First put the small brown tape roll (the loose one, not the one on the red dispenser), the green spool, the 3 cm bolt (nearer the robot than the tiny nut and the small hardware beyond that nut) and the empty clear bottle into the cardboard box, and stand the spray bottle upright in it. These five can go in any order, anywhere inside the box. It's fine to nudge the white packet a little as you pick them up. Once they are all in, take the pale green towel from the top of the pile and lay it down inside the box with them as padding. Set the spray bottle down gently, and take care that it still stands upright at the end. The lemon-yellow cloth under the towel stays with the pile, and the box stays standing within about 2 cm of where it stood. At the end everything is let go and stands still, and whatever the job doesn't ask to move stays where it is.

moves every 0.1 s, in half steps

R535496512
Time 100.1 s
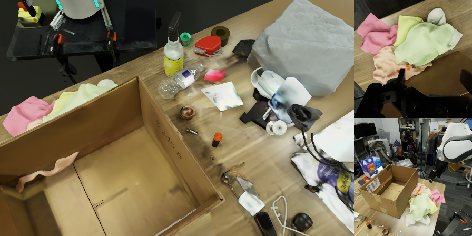C563 R406594367513598483598489517084e390498493

R569490524502502500500
R616484543504510500492
R647478559506516500492
R662474572508522500488
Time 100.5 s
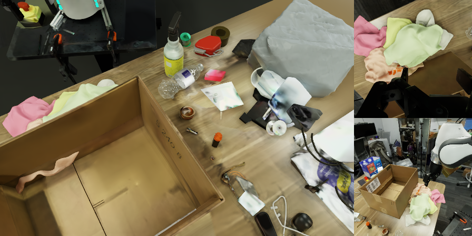C563 R422593371512598485599490514075e391499495

R664472576510528501495
R660470576512532501492
R658468572514536501500
R658470568516538503500
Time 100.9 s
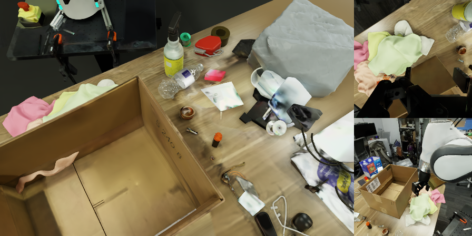C563 R446589381508599487600491499067e393500497

R660474566516538503500
R664486564518536503500
R667494562518536503500
R667512560520536503500
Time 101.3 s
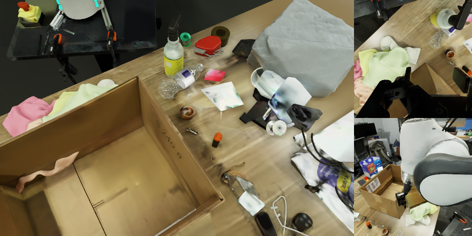C563 R470587391504599490598494482067e398498493

R667526558520534503500
R653560553520534503500
R637588546518532505500
R597620524514526505500
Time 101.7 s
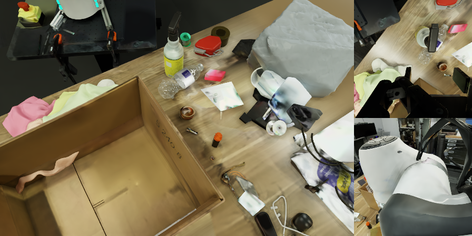C563 R490593400502600495595497469067e404496483

R564642506510520505500
R534606494508514502500
R517566491506510500500
R507526490504506500500
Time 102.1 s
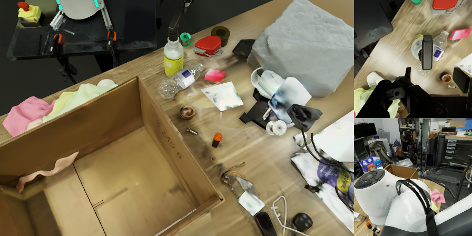C563 R497611402500600500593500462067e410494467

R503502490
R502494492
R500492494
R498496496
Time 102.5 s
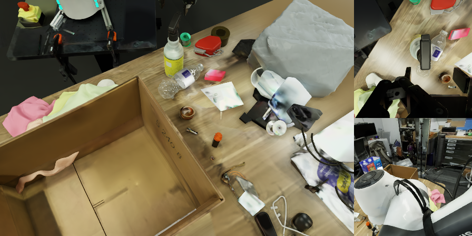C563 R498611401501600501592500461067e411494465

R496498498
R494498498
R496498500
R496498500
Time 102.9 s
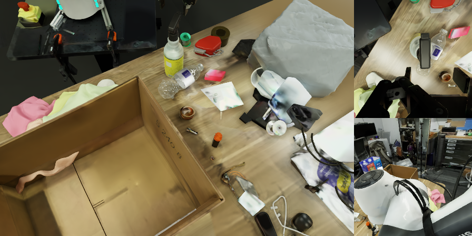C563 R498611401500600500592500461067e411494465

hold
R496498502
R498498502
hold
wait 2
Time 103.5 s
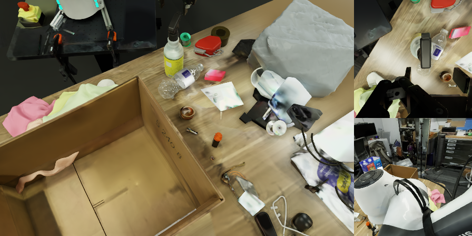C563 R498611401500600500592500461067e411495465

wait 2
R495536510
R493572518500496500500
R495604516
R502624508500494498500
R506616502502496496500
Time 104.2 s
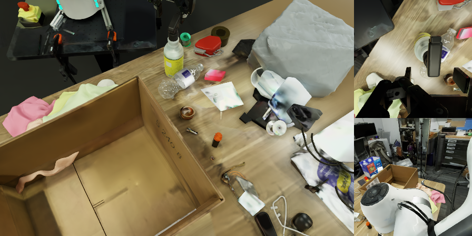C563 R495622402497600498593502463067e412495460

R512604503504498494500
R516572503506500492500
R516544505504500492500
R514524505502500494500
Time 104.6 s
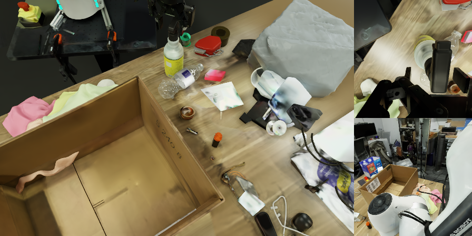C563 R496632402498600500593502463067e414497450

R512514503
R510510503
R510510503
R508510504502500496460
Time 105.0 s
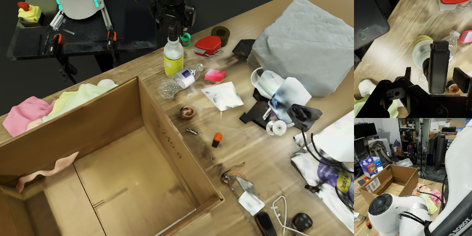C563 R496632402499600499593501463066e414497449

R504510504502500496460
R502508504502500498460
R500504504500500500460
R498502502500500500460
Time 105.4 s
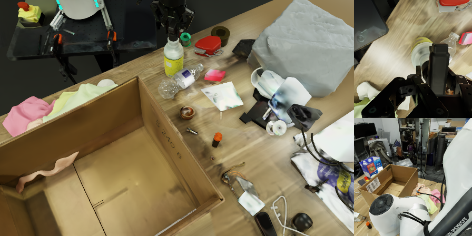C563 R497633402500600500593500463037e414497447

R498498500500500500463
R498498500500500500468
R498498500500500500468
R498458500500500500469
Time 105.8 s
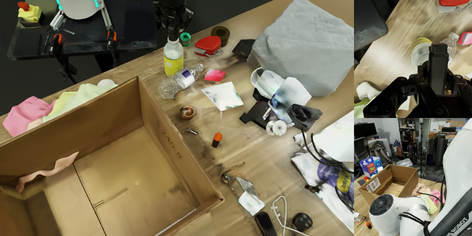C563 R497633402500600500593500463032e414497448

R498416500
R492362494
R489314485
R482286471494496502490
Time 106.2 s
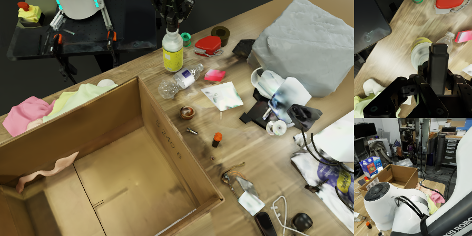C563 R496620401500600502592501461032e412495459

R474278464494496502490
R461288450496496500490
R454302439
R445322421
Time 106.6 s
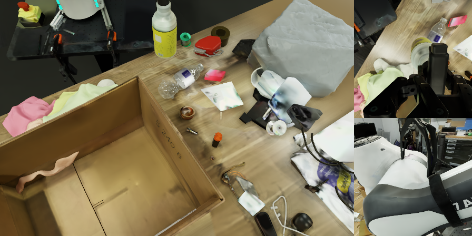C563 R492594394499600498592500461032e408494474

R439338408504496496490
R434356392506496498490
R427366377506496498490
R424380363
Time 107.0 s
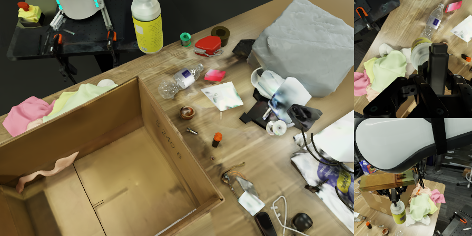C563 R480571377500600498591499459032e406494473

R423390353504496500490
R423404345506498502490
R421414341506498500490
R422426335506498500490
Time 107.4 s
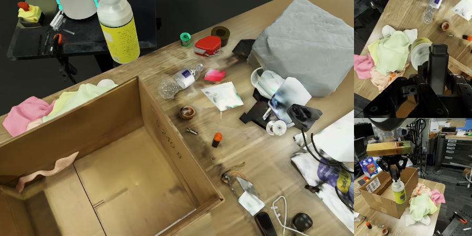C563 R467558356500600497590499457032e406494461

R420432331506498500490
R418444327506498500490
R418454323506498498490
R417470321506498498490
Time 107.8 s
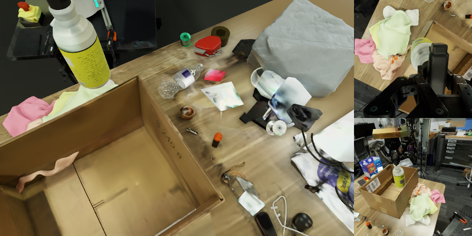C563 R454552332499600497589500455032e405498442

R415484321506500496490
R412504322506500496490
R412520324506500496490
R412544332506500496490
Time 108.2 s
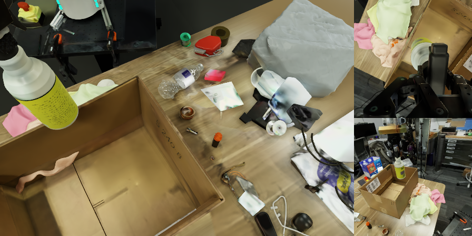C563 R441555308498600498588501453032e404508421

R414564339504500496490
R419590355504500496490
R422608367502500496490
R428628390502500496490
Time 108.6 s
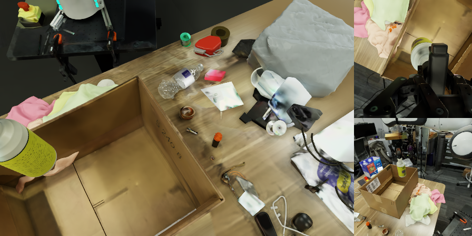C563 R430567290499600499587501450032e403522404

R430638406502500498490
R436648424500500498490
R438654436
R443660454498500498490
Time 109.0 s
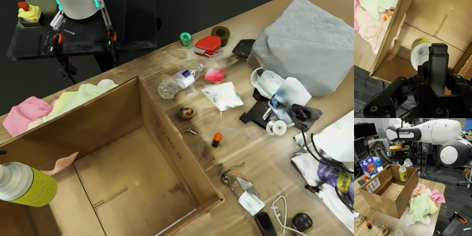C563 R421594276499600500585501448032e402536394

R444664471
R453662487500500498490
R462656498
R474624504
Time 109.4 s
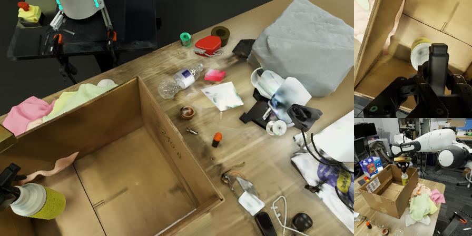C563 R417617272499600499585500447032e399541392

R481594509
R486552507
R486524505
R484506505
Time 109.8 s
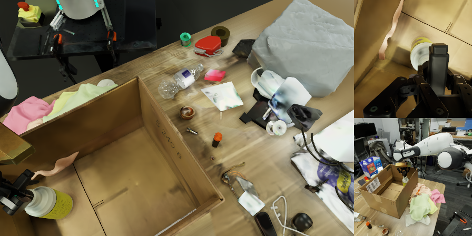C563 R416630273499600500585500447032e398544390

R484510505
R484510505
R484508505
R484508505
R484508505
R486508507
R488510507
R489510509
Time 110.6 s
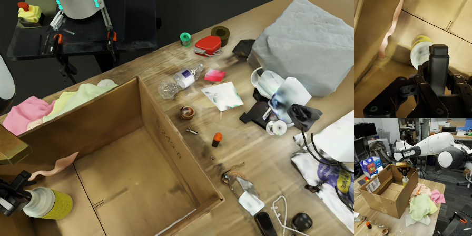C563 R415630272500600498585499447032e398543391

R493510510
R495510510
R497510510
R499510510
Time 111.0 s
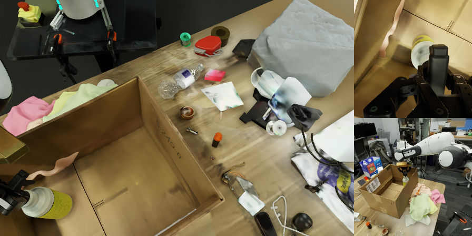C563 R414630272500600498585499448032e397543391

R501510510
R502510508
R502510508
R502510508
R502510508
R502510508
R502510508
R502510508
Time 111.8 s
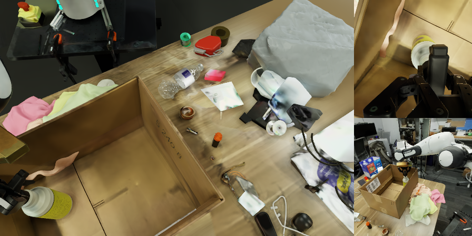C563 R414630272500600498585499448032e397542391

R502510508504502500525
R502510508504502500525
R502510508504502500525
R504504502502502500517
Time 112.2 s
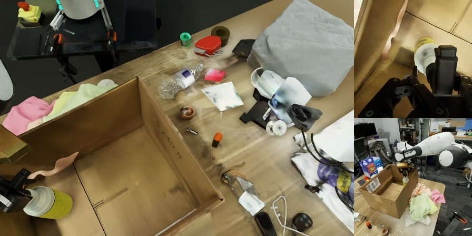C563 R413633274500600500585500448052e397542391

R508450494500500500509
R508404492
R512348497500492500500
R516308503500484500500
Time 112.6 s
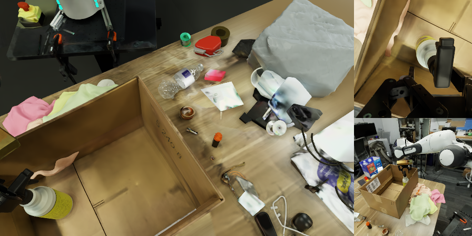C563 R412622274499600501586501449057e397540392

R542312543502474502500
R563336580504466502500
R589394624506464502500
R601442658508462502500
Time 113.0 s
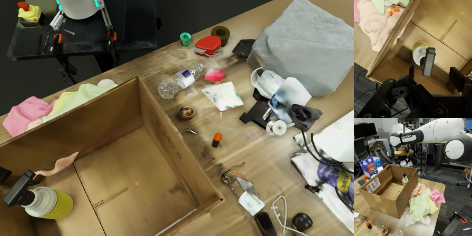C563 R421600282498600502593502463057e399528400

R601482680508466504500
R599502688504468504500
R593512692502470504500
R591514694502470504500
